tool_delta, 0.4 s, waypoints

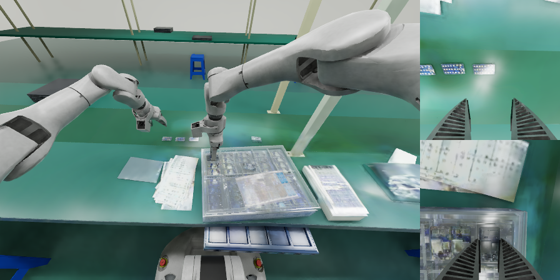R 26 562 467, 0 100 0, -9 0 100, 31. L -279 511 650, 0 85 53, -100 0 1, 71. Base. Camera 651, 1 69 72, 100 -2 0

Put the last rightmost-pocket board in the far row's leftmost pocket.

R500502501500500500512 L500500500500500500501 B500500500
